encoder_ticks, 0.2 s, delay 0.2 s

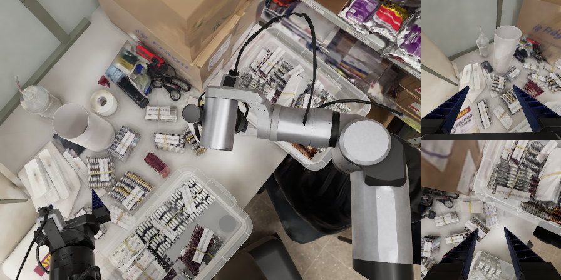R joints -83 -50 75 -84 -75 79 9, 461 -195 131, 19 -17 -97, -68 -74 0, 60. L joints -8 9 8 -137 15 83 92, 441 231 208, 81 -10 -57, -13 -99 -1, 103. Camera 303 -71 1105, 13 -7 -99, -46 -89 0
1104,1481,2907,1094,1200,2948,2147,60,1962,2153,2143,484,2216,2987,3100,103

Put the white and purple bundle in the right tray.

1138,1509,2920,1158,1223,2904,2114,61,1962,2153,2143,484,2216,2987,3100,103
